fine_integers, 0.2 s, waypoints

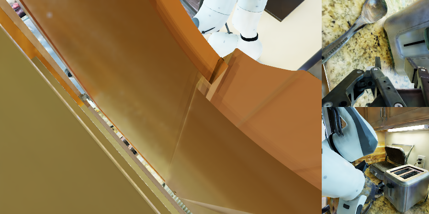R 395 -50 381, 59 33 -74, 81 -26 53, 42. Camera 705 218 1484, -25 -25 -93, -72 70 0
39460,-5045,38136,21417,18125,10686,4163

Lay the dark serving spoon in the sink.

37851,-4241,36847,24195,15788,10174,4160
